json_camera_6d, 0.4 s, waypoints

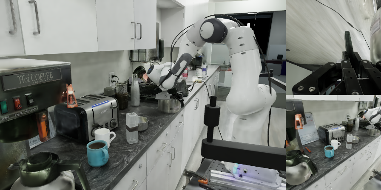R 270 37 1381, 66 57 50, -60 0 80, 14. Camera 492, 0 -97 -25
{"arm": {"position": [0.270, 0.037, 1.381], "rotation": [-0.458, 0.821, -0.340, -0.600, -0.004, 0.800], "gripper": 0.014}}

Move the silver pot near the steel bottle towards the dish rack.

{"arm": {"position": [0.268, 0.041, 1.397], "rotation": [-0.462, 0.824, -0.329, -0.609, -0.025, 0.793], "gripper": 0.001}}
